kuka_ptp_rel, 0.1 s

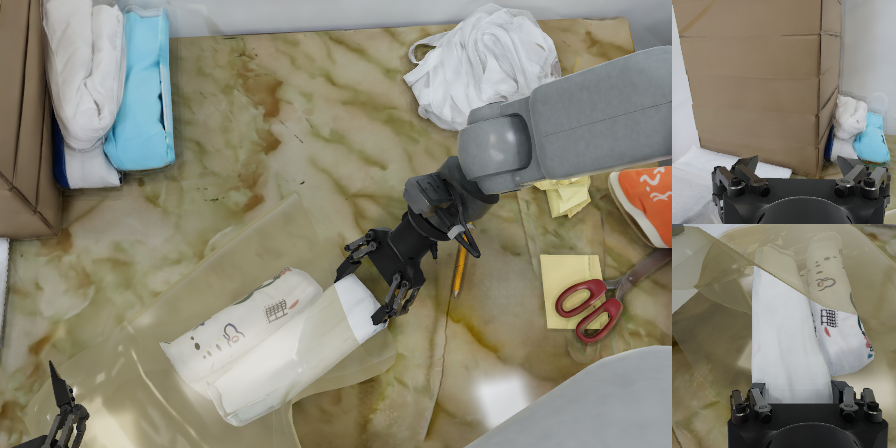R joints 36 32 -120 97 52 13 -32, 337 -161 39, -7 66 -75, 100 3 -7, 67. L joints 97 -74 -34 -130 -10 18 1, 420 214 206, 96 -14 -25, -15 -99 -2, 89. Camera 119 -5 1056, 30 -18 -94, -52 -85 0

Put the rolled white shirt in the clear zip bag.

R: PTP_REL {A1 -0.37, A2 0.24, A3 0.24, A4 0.63, A5 0.05, A6 -0.55, A7 0.86}
R: GRIP(26.6)
